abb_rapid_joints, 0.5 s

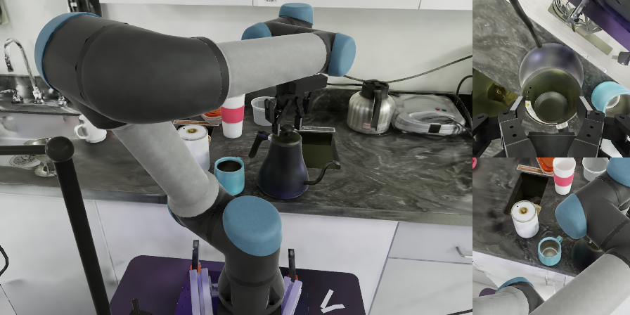R joints -216 -116 123 -97 -90 110, 324 -69 191, 0 0 -100, -57 82 0, 60. Camera -526 -22 635, 84 9 -54, 10 -99 0
MoveAbsJ [-215.6,-115.7,122.8,-97.1,-90.2,109.9], vmax, fine, tool0;
g_MoveTo 59.5;

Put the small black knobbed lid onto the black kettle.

MoveAbsJ [-215.6,-116.0,120.3,-94.2,-90.2,109.9], vmax, fine, tool0;
g_MoveTo 85.0;
